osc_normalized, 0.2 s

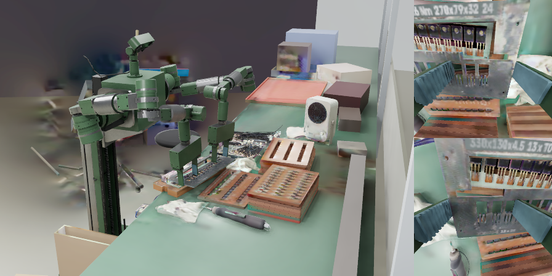R 320 -178 73, 2 11 -99, 21 97 11, 86. L 371 62 75, -3 -10 -99, 22 97 -10, 86. Camera 954 -1671 832, -33 88 -34, 94 35 0

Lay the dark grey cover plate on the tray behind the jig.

[0.070, -0.009, -0.010, 0.000, 0.002, 0.023, -1.00, 0.051, -0.008, -0.010, -0.002, -0.003, 0.024, -1.00]
